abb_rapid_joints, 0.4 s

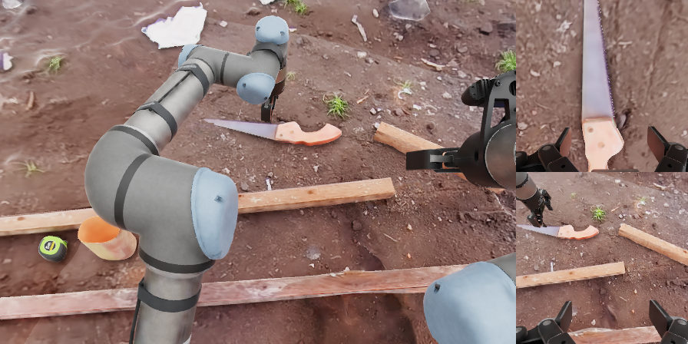R joints -72 -53 -113 -77 82 15, 370 -333 455, 48 0 -88, 2 -100 0, 88. L joints -105 -137 -59 -68 89 -93, 755 -65 118, 10 -4 -99, 97 -21 11, 88. Camera 70 -44 927, 50 1 -87, 4 -100 1
T_ROB_R: MoveAbsJ [-71.6,-52.7,-112.9,-77.4,81.6,15.1], vmax, fine, tool0;
T_ROB_R: g_MoveTo 87.6;
T_ROB_L: MoveAbsJ [-104.6,-137.0,-58.7,-68.3,89.1,-92.6], vmax, fine, tool0;
T_ROB_L: g_MoveTo 87.6;

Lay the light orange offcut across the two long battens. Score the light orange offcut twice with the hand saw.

T_ROB_L: MoveAbsJ [-109.2,-143.5,-54.8,-66.9,90.7,-102.5], vmax, fine, tool0;
